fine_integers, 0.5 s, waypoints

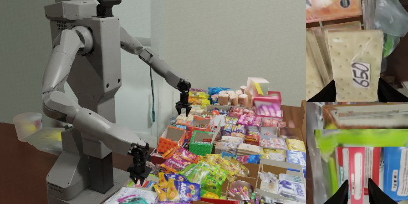R 544 -391 49, -15 18 -97, 99 10 -13, 26. L 421 430 77, 0 -7 -100, -100 -1 0, 52. Base. Camera 1216 -1494 933, -45 83 -34, 88 48 0
54405,-39141,4897,-19622,-21431,-479,2635,42055,43021,7690,21958,-21740,857,5230,0,0,0

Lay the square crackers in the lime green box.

55152,-37403,14586,-19126,-20745,-1586,2548,43129,40105,18789,21564,-21173,2104,4817,-1,0,6
